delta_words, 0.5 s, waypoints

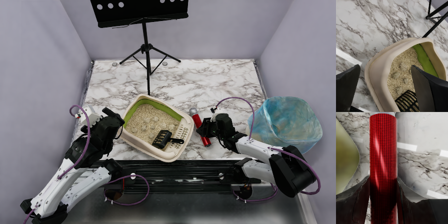R 179 916 402, -46 61 64, 88 39 27, 40. L -255 711 350, -29 42 86, 77 -43 47, 84. Camera 950, 0 88 48, 100 0 0

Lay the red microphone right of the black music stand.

R right 32 up 51 away 79 tipaway 2 cw 14 close 40 L right 0
